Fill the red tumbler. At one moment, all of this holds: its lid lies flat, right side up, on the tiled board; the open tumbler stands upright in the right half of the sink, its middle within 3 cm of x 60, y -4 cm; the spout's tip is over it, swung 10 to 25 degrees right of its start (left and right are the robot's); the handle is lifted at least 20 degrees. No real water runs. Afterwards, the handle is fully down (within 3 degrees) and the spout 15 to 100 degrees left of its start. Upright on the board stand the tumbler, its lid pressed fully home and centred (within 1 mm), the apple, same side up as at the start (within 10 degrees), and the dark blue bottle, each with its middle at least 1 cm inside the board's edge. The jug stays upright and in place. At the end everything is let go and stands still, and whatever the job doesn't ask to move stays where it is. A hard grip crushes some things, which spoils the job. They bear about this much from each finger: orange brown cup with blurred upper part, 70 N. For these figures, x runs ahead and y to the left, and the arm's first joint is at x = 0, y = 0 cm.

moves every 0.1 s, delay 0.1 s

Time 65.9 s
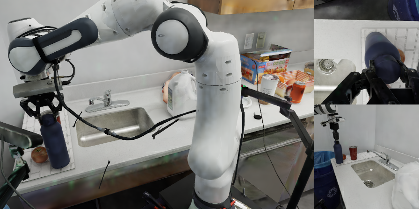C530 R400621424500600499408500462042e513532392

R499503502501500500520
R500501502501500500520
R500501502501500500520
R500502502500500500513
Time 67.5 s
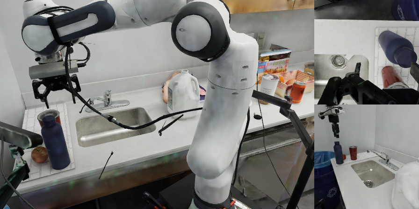C530 R417606429500600500408500462088e526528386

R511496501
R504499501
hold
hold
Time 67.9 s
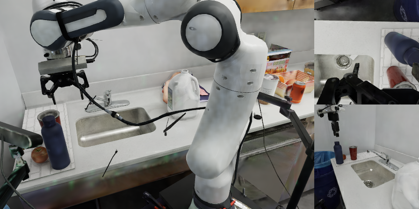C530 R420604430500600500408500462088e530527384

hold
hold
hold
hold
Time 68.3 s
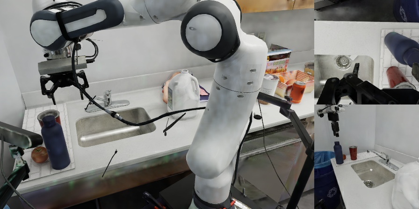C530 R420605430500600500408500462088e530527384

hold
hold
hold
hold
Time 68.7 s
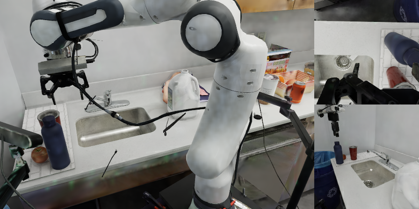C530 R420605430500600500408500462088e530527384

hold
hold
hold
hold
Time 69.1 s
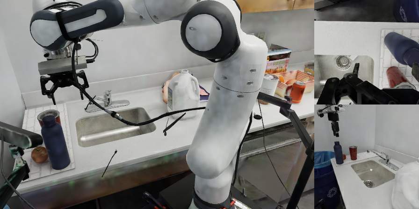C530 R420605430500600500408500462088e530527384

done
